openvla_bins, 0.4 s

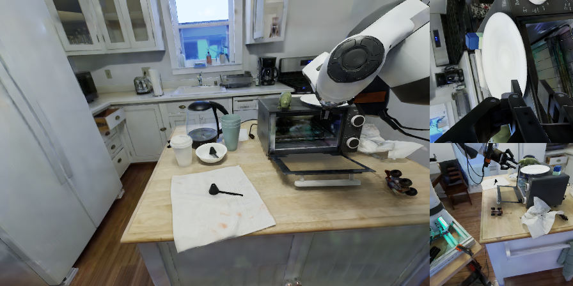R 374 -136 574, 45 -1 89, -14 99 8, 26. Camera 417, -7 -88 -46

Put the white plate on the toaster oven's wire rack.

136 128 143 128 128 128 74
